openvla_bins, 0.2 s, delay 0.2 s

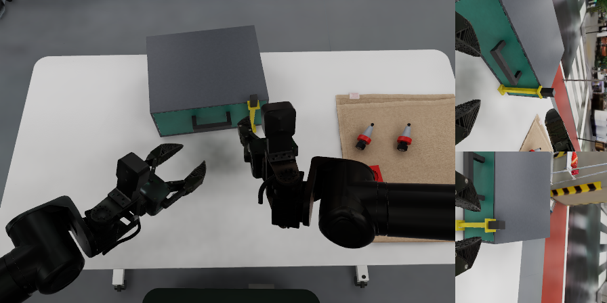R 66 -69 754, -10 -56 82, 99 -12 4, 36. L -78 8 791, 56 -50 66, 79 56 -25, 59. Camera 850, -1 -39 -92

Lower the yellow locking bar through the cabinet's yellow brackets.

done
